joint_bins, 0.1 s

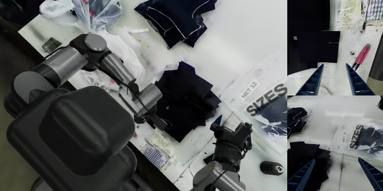R joints -2 -27 -25 -126 132 -72 77, 440 -322 231, 79 21 -57, 23 -97 -3, 101. L joints -67 23 -75 -105 -120 -86 -99, 243 -26 73, 0 -6 -100, -100 -8 0, 50. Camera 110 -144 1150, 18 17 -97, 69 -72 0

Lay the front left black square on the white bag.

128 128 128 128 128 128 128 255 126 126 125 131 129 130 129 112
